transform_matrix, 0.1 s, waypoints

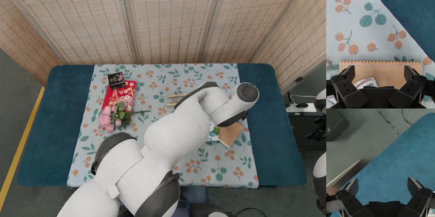R 394 -684 150, 0 0 -100, -74 68 0, 84. L 521 -367 83, 20 -20 -96, -68 -73 1, 85. Camera 194 -26 878, 41 0 -91, -3 -100 -1
right matrix: -0.676 -0.737 0.000 0.394 -0.737 0.676 0.002 -0.684 -0.001 0.002 -1.000 0.150; gripper: 0.084
left matrix: 0.704 -0.681 0.200 0.521 -0.651 -0.732 -0.202 -0.367 0.284 0.012 -0.959 0.083; gripper: 0.085

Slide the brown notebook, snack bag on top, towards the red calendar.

right matrix: -0.675 -0.738 0.003 0.393 -0.738 0.675 0.002 -0.683 -0.004 -0.001 -1.000 0.152; gripper: 0.085
left matrix: 0.705 -0.677 0.210 0.524 -0.648 -0.736 -0.196 -0.369 0.287 0.002 -0.958 0.081
